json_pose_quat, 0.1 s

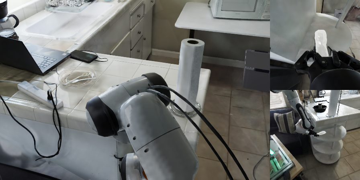R 570 12 15, 78 -23 -58, -29 -96 0, 55. Camera -293 185 1037, 83 -12 -55, -15 -99 0
{"arm": {"position": [0.570, 0.012, 0.015], "rotation": [0.065, 0.880, -0.129, 0.452], "gripper": 0.055}}

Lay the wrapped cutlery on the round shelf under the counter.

{"arm": {"position": [0.575, 0.012, 0.016], "rotation": [0.065, 0.878, -0.124, 0.457], "gripper": 0.015}}
